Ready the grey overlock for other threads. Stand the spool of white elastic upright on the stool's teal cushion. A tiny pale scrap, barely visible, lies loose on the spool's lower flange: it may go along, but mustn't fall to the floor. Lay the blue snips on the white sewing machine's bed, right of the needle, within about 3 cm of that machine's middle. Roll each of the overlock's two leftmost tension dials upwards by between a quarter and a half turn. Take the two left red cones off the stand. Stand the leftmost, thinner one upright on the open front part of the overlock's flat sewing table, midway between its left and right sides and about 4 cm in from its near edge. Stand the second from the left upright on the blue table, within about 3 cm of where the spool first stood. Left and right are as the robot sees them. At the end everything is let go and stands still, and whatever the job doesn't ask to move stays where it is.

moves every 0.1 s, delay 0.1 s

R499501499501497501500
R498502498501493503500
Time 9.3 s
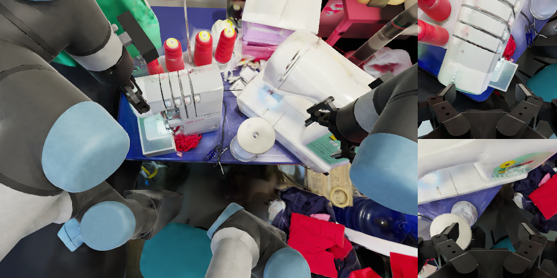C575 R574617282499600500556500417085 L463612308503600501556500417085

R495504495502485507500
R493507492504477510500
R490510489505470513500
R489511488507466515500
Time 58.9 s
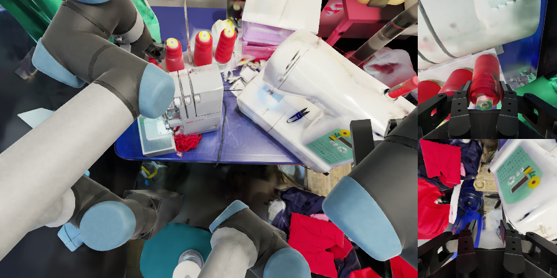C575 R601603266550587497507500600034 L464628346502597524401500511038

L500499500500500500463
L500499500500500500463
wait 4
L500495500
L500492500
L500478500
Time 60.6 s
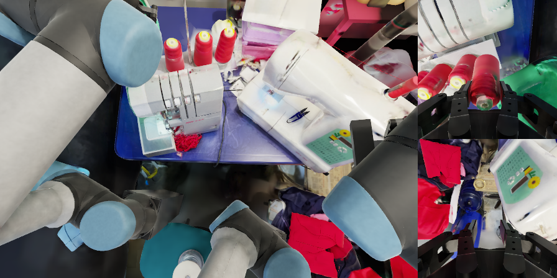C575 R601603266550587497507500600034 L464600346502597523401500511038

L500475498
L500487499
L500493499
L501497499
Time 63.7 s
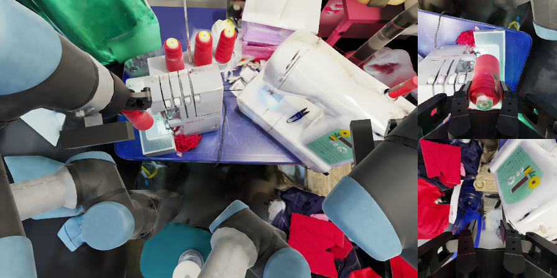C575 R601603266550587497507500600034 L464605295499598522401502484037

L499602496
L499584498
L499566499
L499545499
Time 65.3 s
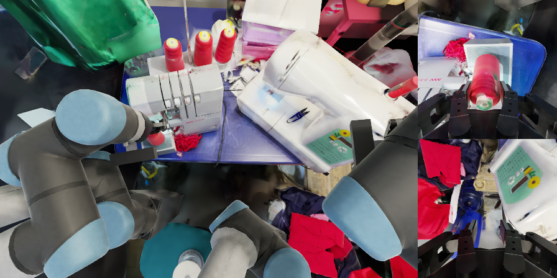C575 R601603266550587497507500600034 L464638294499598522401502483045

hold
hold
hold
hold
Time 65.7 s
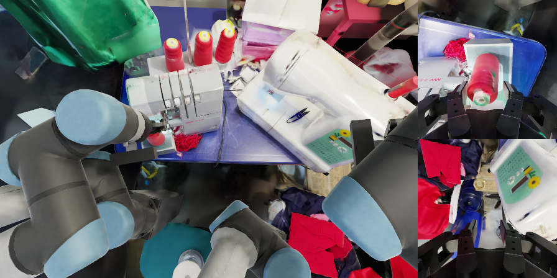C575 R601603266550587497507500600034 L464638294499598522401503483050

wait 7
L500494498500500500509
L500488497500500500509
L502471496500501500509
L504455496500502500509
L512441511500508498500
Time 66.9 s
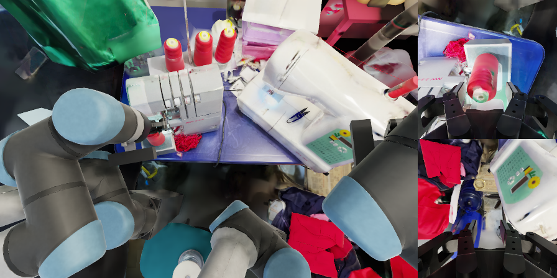C575 R601603266550587497507500600034 L464634293499598522401502483059

L520433527500514497500
L525437547501519497500
L527444562502523497500
L526457577504526498500
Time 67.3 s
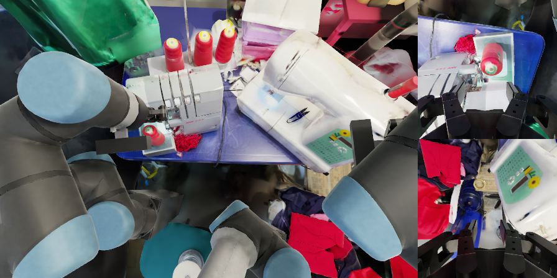C575 R601603266550587497507500600034 L468621298502598522400504493059

L524468587505528499500
L521480595506530500500
L519488601507531501500
L516496604509532501500
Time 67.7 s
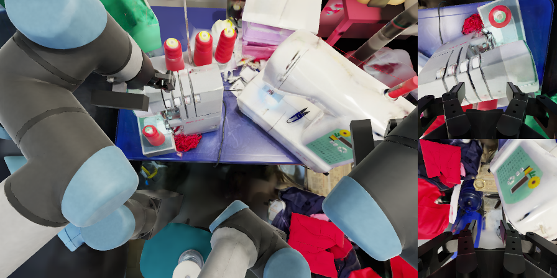C575 R601603266550587497507500600034 L474613318509597523401505516059

L514501605510532501500
L510503588509528501500
L507504572508523501500
L504502548506515500500
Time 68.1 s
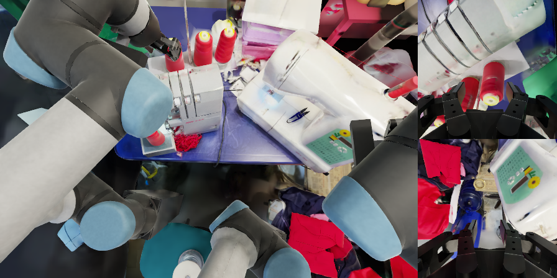C575 R601603266550587497507500600034 L477612341514595527409502541059

L503501530504509500500
L502500516502505500500
L501499508
L501499504
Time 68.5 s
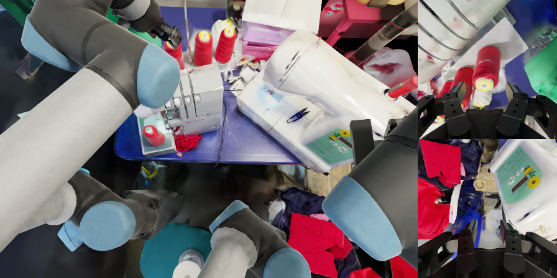C575 R601603266550587497507500600034 L478613350517594529413500550059

L501499503
L501499502
hold
hold
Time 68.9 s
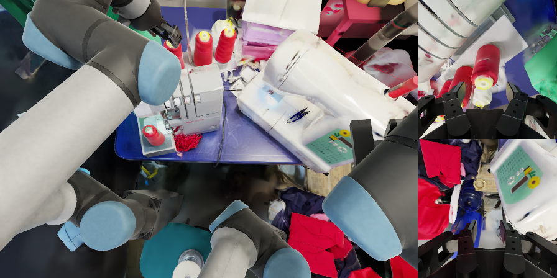C575 R601603266550587497507500600034 L478613351517594529414500551059

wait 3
L500505499
L500509499
L501519501
L503527504
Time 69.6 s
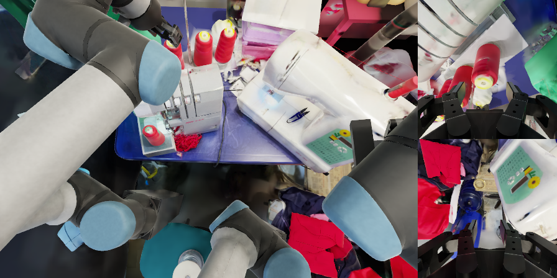C575 R601603266550587497507500600034 L478614351517594530414500551059

L504533506
L505536508
L505534507
L504531507
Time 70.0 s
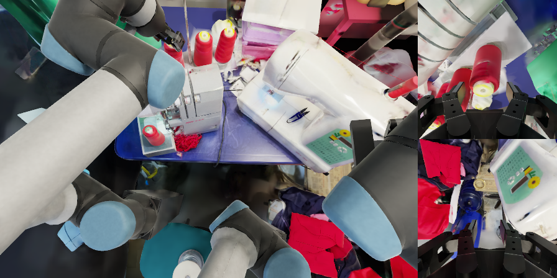C575 R601603266550587497507500600034 L479621353517594530414500551059

L503526505
L502521504
L501515502
L500510501
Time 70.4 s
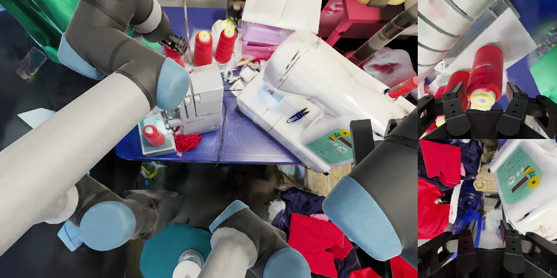C575 R601603266550587497507500600034 L480626354517594530414500551059

L500507500
L500505499
L499503499
L499502499
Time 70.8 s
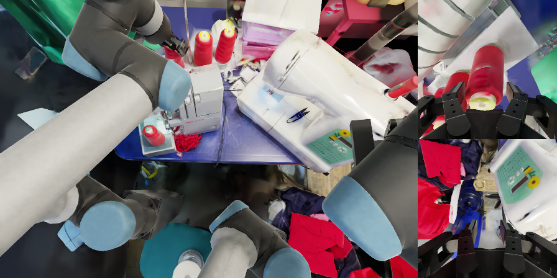C575 R601603266550587497507500600034 L480628355517594530414500551059

hold
hold
hold
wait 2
L500499500500500500460
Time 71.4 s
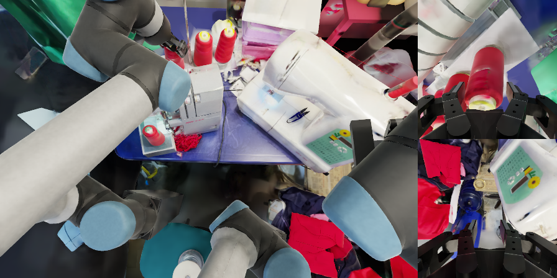C575 R601603266550587497507500600034 L480628354517594529414500550059

L500499500500500500460
L500499500500500500460
hold
L500499500500500500460
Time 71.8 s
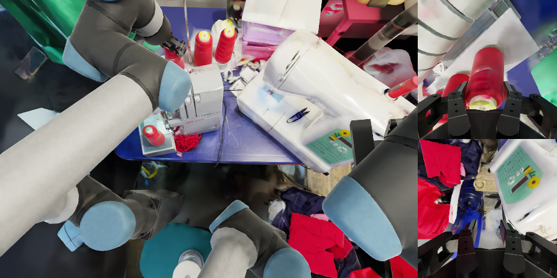C575 R601603266550587497507500600034 L480628354517594529414500550047

L501499500500500500460
L501499500500500500460
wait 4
L500495500
L500492500
L501478499
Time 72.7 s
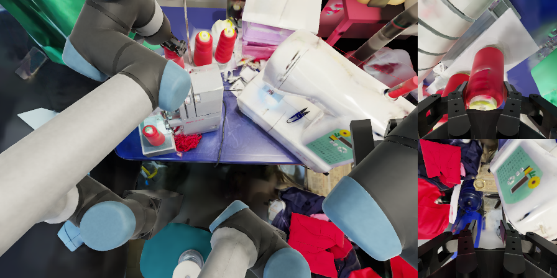C575 R601603266550587497507500600034 L480628354517594529414500550047

L501464498
L502445495
L502429491
L503420488
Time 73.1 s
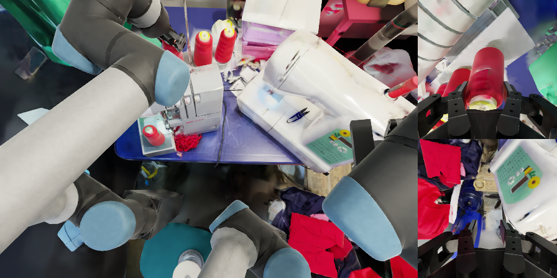C575 R601603266550587497507500600034 L480620354517594529414500550047

L503415486
L502427488
L502441489
L501460493
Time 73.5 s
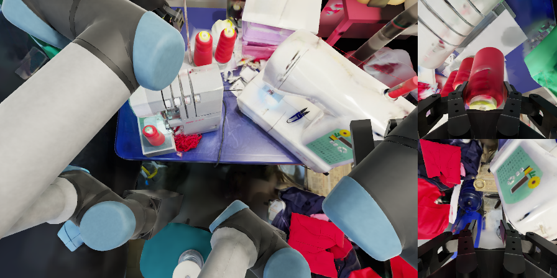C575 R601603266550587497507500600034 L481599351517594529414500550047

L501476495
L500487497
L500494498
L500497499
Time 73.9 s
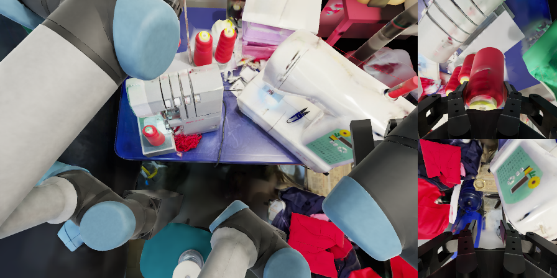C575 R601603266550587497507500600034 L481594350517594529414500550047

hold
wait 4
L507499494500501499490
L514497489501503497490
L532493474501507494490
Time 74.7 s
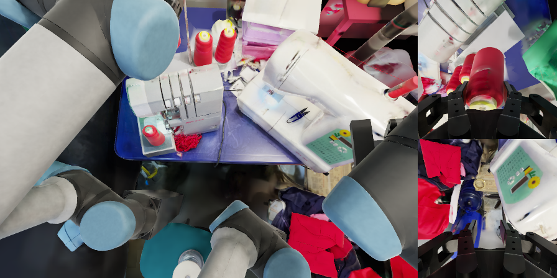C575 R601603266550587497507500600034 L482593349517594529414500551047

L548489461501510492490
L563488449501514490490
L573488441501517488490
L579492436501519488490
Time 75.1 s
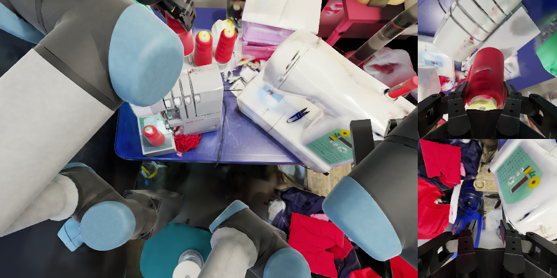C575 R601603266550587497507500600034 L492590342525592529418504557047

L582497434502520488490
L581510434501520490490
L580521434501519491490
L573539438500518495490
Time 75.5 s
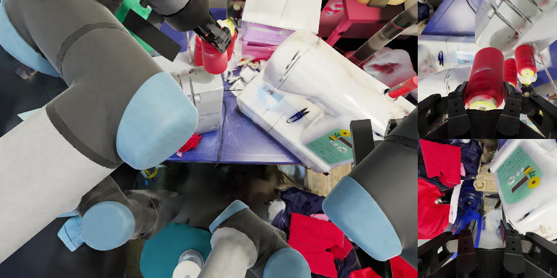C575 R601603266550587497507500600034 L511589327538589525429511570047

L567554441499516498490
L558569447499514501490
L551580451499513504490
L543589456500511506490
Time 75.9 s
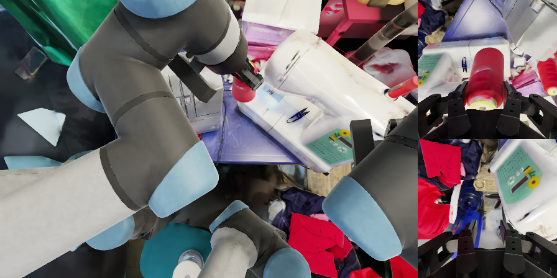C575 R601603266550587497507500600034 L530602311544588519441513580047

L537594460500510508490
L531598462501509509490
L527601464501509510490
L522603465502508511490
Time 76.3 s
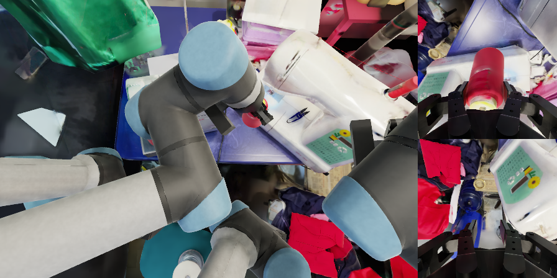C575 R601603266550587497507500600034 L539624302540590515447509584047

L519604466502508511490
L513605471502507510490
L509607477502505508490
L504589485501503506490
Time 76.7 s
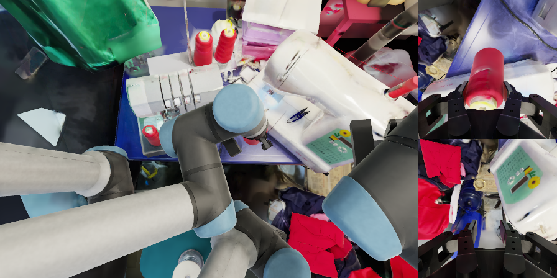C575 R601603266550587497507500600034 L544648294533593515452503588047

L501572491501502504490
L499550495
L498533497
L498521498
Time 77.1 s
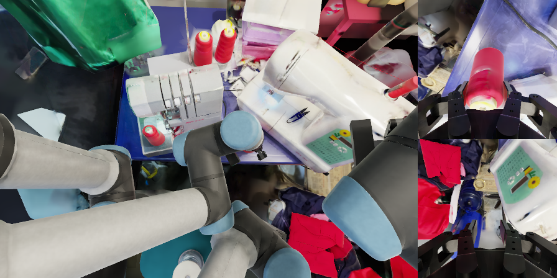C575 R601603266550587497507500600034 L545664292531594515453501588047

L498513499
L498508500
L498506500
L498505500
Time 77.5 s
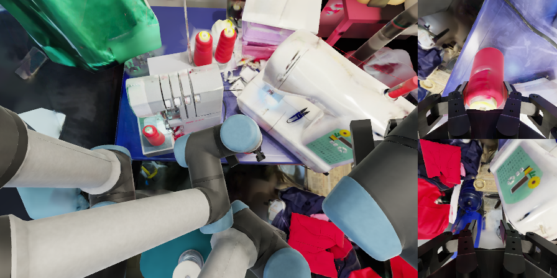C575 R601603266550587497507500600034 L545666292531594515453501588047

L498504500
L498503500
hold
hold
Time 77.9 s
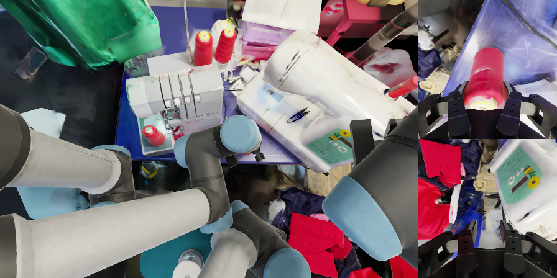C575 R601603266550587497507500600034 L545667292530594515453501588047

hold
hold
hold
L501499500500500499516
L501499500500500499516
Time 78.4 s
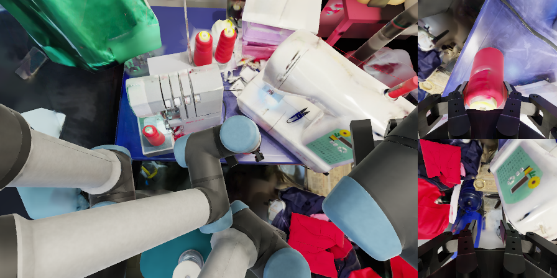C575 R601603266550587497507500600034 L544667292530594515453501588047

L501499500500500499516
L500499500500500500516
L500500500500500500515
hold
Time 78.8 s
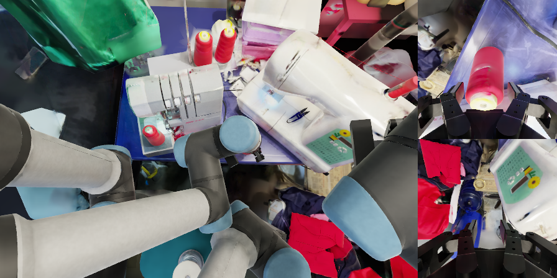C575 R601603266550587497507500600034 L545667292531594515453501589063

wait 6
L498495499
L496489499
L492475497
L489463495
L485446493
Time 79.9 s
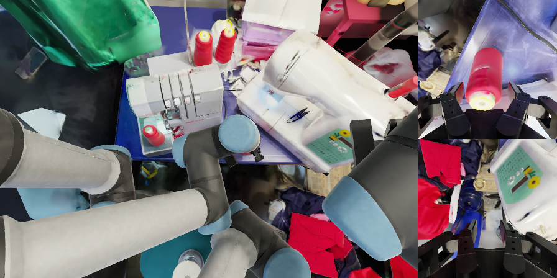C575 R601603266550587497507500600034 L543664291530594515453501588064

L483433491
L482422490
L482415489
L485425491
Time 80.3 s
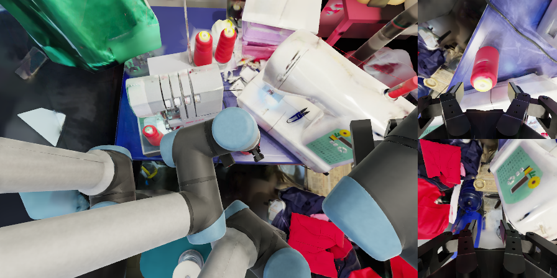C575 R601603266550587497507500600034 L539648289530594515453501588064

L488437492
L492457495
L495473496
L498485498
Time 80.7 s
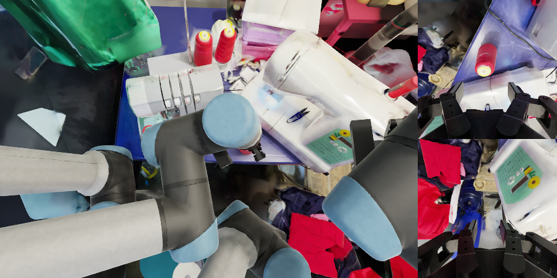C575 R601603266550587497507500600034 L536635288530594515453501588064

L500491498
L501495499
L502496499
L502497499
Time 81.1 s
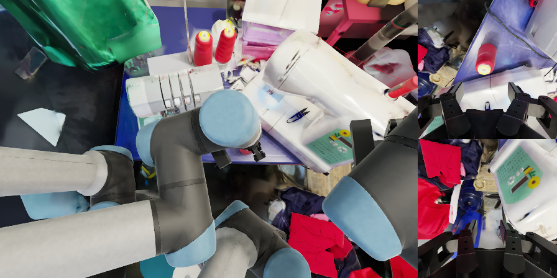C575 R601603266550587497507500600034 L535633288530594515453501588064

L502498499
hold
hold
hold
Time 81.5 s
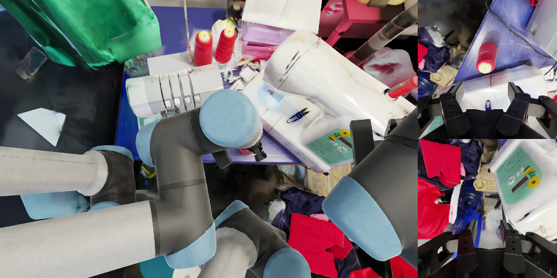C575 R601603266550587497507500600034 L536632287531594515453501589064

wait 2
L512495501
L524489502
L535484503
L542482503
L533486502
L523491502
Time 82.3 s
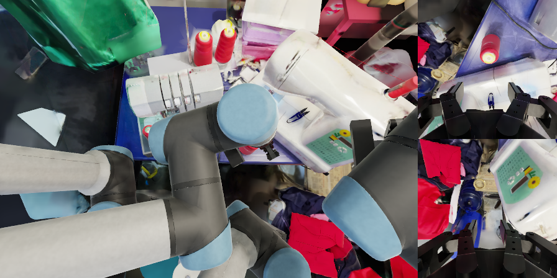C575 R601603266550587497507500600034 L543629288531594515453501588064

L513496501
L507499500
L503500500
hold
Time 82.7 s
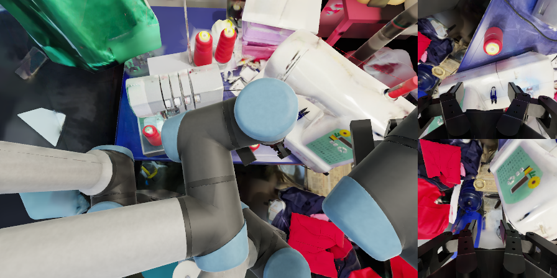C575 R601603266550587497507500600034 L547627288531594515453501588064

hold
hold
hold
hold
